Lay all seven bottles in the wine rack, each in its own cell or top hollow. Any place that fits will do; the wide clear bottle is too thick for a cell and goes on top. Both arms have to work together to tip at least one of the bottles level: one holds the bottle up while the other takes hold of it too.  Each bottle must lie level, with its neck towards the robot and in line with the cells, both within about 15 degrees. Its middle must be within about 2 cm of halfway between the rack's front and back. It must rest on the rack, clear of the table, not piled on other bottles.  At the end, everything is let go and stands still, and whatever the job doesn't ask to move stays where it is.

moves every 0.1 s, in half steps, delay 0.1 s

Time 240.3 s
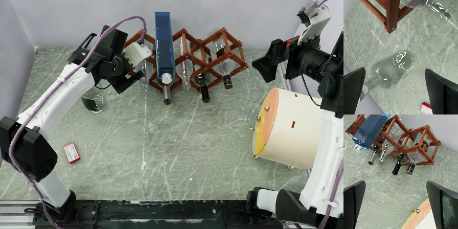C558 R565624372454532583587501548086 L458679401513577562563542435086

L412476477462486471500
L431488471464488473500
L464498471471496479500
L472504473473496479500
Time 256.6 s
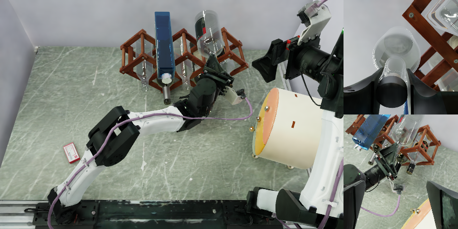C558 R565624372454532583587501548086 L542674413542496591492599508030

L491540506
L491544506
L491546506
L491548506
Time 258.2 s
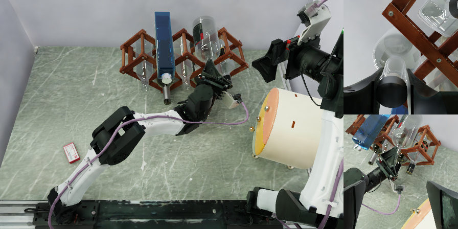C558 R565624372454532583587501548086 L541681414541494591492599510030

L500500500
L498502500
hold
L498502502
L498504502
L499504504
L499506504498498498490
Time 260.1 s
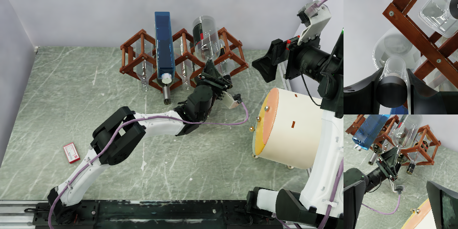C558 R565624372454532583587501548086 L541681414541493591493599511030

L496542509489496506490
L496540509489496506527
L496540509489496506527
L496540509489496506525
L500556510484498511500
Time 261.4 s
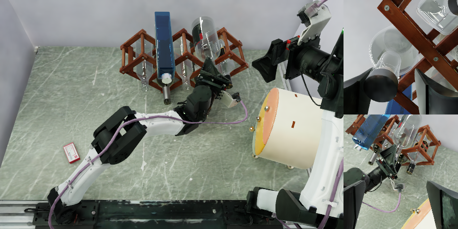C558 R565624372454532583587501548086 L540683415538493592494599510055

L506518499494502509500
L506516499494502509500
L504516497495502507500
L502516498495502507500
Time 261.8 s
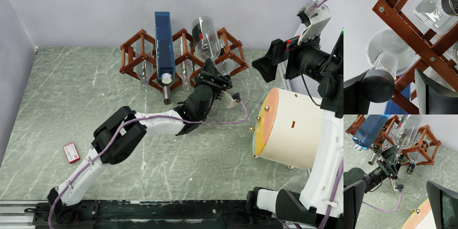C558 R565624372454532583587501548086 L540684415538495592493599508056

L502514498497502505500
L502514498497502505500
L502512498
L502512498
L502512498
L502512498
L502512498
L502512498
L502512498
L502510498
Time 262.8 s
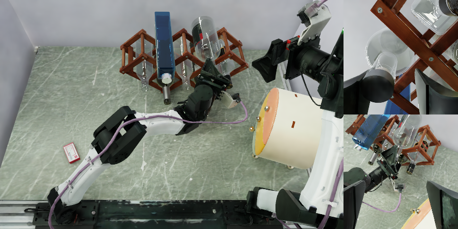C558 R565624372454532583587501548086 L540684415538496592492599508056

L500510498
L498508498
L498508500
L498506500
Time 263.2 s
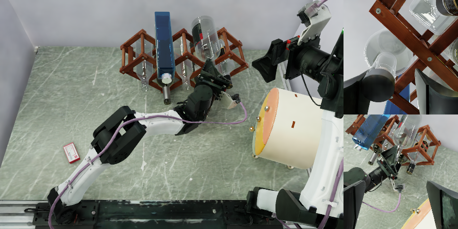C558 R565624372454532583587501548086 L540685415539497592491599507056

L498506500
L498506500
L498506500
L496506501
L498504500
L498504500
L498504500
L498504502
L498504500
L500492500
L500480498
L500476500
L500472500
L500474500502498498494
L500474500502498498494
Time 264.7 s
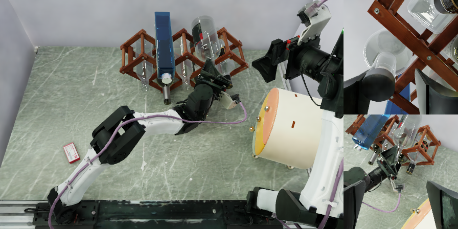C558 R565624372454532583587501548086 L540685415539499592489599506056

L500474502502498498494
L500476502502498498488
L500476502503498495494
L500478502503498495488
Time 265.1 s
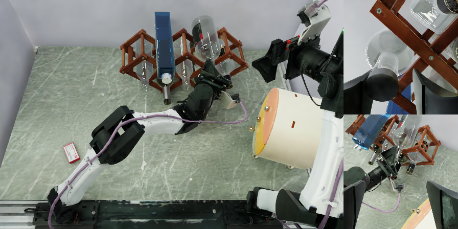C558 R565624372454532583587501548086 L540684415539498592490599506047

L500484502502498498488
L500486500502498498494
L498492500502498498488
L502492498502500498488
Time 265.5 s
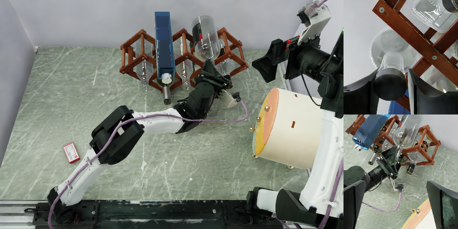C558 R565624372454532583587501548086 L540684415538501592487599504035

L502472498508502488494
L504466497509502486488
L504468497509502486494
L504468497509502486494
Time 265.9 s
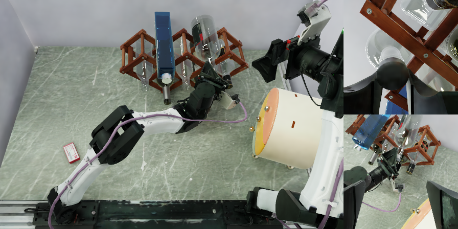C558 R565624372454532583587501548086 L540686416538504593484599502030

L502470500510502488494
L504472501512500487504
L504476501514500487500
L505476503514500489500
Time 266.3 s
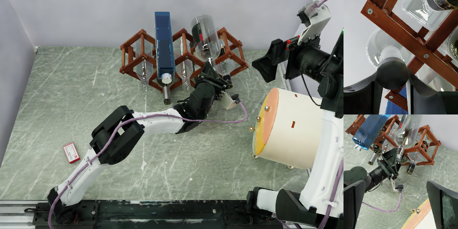C558 R565624372454532583587501548086 L540686416538503593485599503030

L503478504515498491500
L503478504515498493500
L503478505513498495500
L503478505513498495500
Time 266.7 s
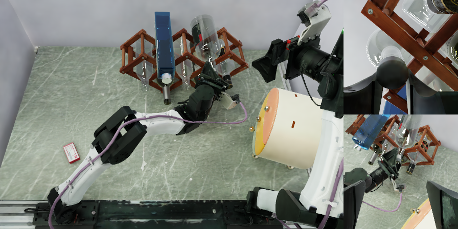C558 R565624372454532583587501548086 L540686416537499593487599506029

L505478505514498497500
L505480507514498497500
L505480507514498497500
L506482509514498497500
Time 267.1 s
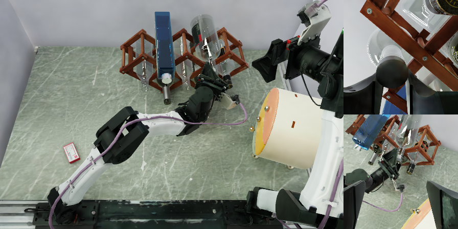C558 R565624372454532583587501548086 L540687416536496593487599509028

L506482509512498498500
L505482507510500498504
L504482507508500498500
L505482505506500499500
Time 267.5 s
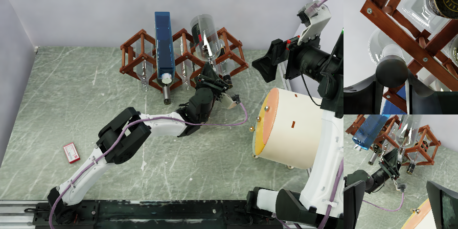C558 R565624372454532583587501548086 L540687416534493594487599512027

L505482505505502497504
L505482505
L503482504
L502482502
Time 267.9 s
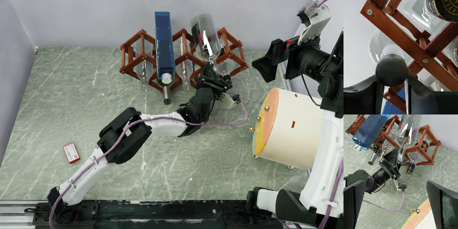C558 R565624372454532583587501548086 L540687417534493594488598512026

L504484499
L504484499
L504484499
L502486500
L502488498
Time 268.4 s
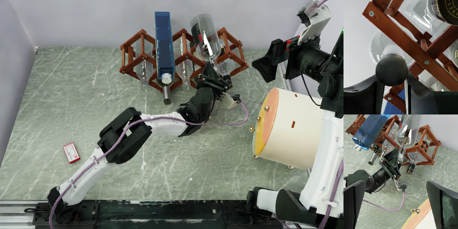C558 R565624372454532583587501548086 L541686417535492593488598513025

L500490498
L500490498
L498490500
L500492498
L498492500
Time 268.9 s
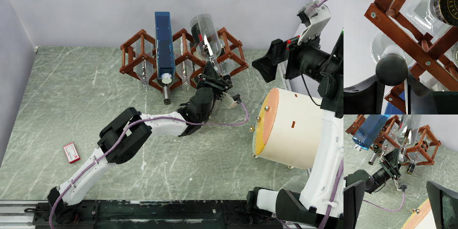C558 R565624372454532583587501548086 L541686417536492593488598513025

L498492498
L498494500500498498504
L498494498
L498494500
L496494501
L496496501
L496496501
L496496501
L496496501
L496496501
L496496501
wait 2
L498498500500500500514
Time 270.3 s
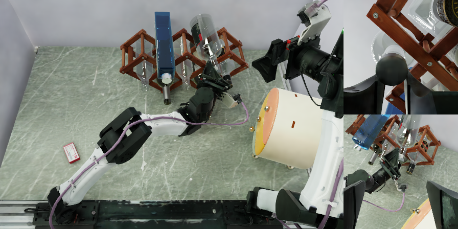C558 R565624372454532583587501548086 L541685417536491593488598514024

L498498500500500500514
L498498500500500500512
L500504498
L500504498
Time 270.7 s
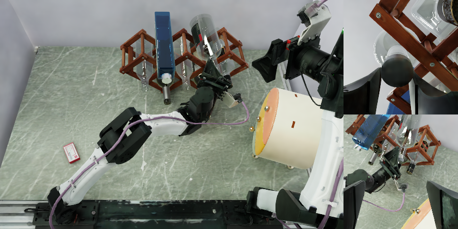C558 R565624372454532583587501548086 L542685417536490593489598514037

L500506498
L498506498
L504506499
L510506498
L514506497
L516506501
L523506502
L527514501
L524526499497500505500
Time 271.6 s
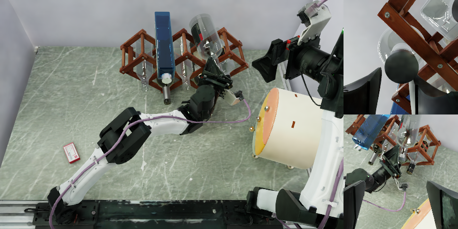C558 R565624372454532583587501548086 L542681417534488593491598516037

L520544500496500509500
L522560500492502512494
L524564499493504514494
L524564499493504514488
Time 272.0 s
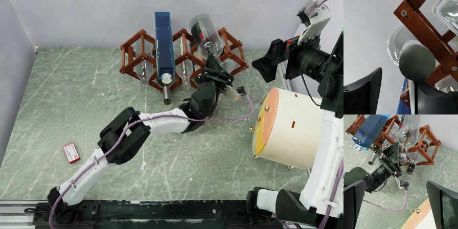C558 R565624372454532583587501548086 L542677417532485594494598517037

L524564499493504514488
L524562497493504514488
L522552496495506513488
L517528495496506509489
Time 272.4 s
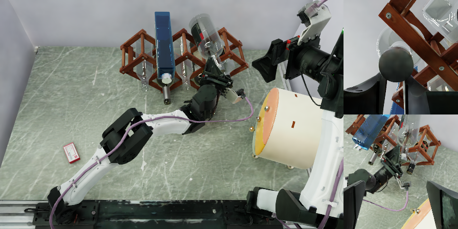C558 R565624372454532583587501548086 L542682418532488594492598516020

L513514495497506507490
L513516495497506507490
L513516495497506507491
L513516495495506507494
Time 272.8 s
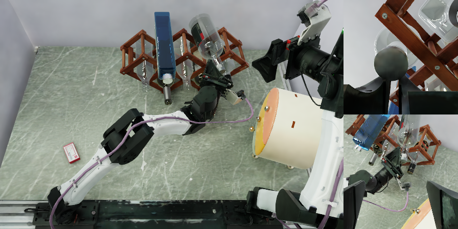C558 R565624372454532583587501548086 L543683418532488594492598516008

L512516498497506507495
L511514496497506507500
L509506496
L505500497
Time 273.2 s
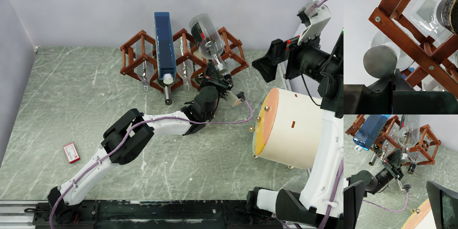C558 R565624372454532583587501548086 L544685418533491594488598514000

L501496496
L494488499
L481480506505492493500
L474476511505490493500
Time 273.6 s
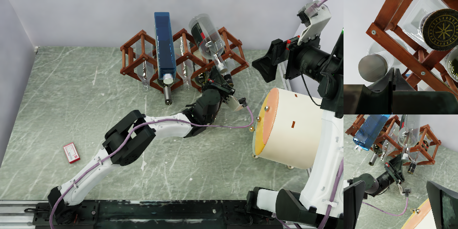C558 R565624372454532583587501548086 L548688416539494592486598513000

L472476512505490493500
L474476511505490493500
L477478509505492493500
L483478505503492493500
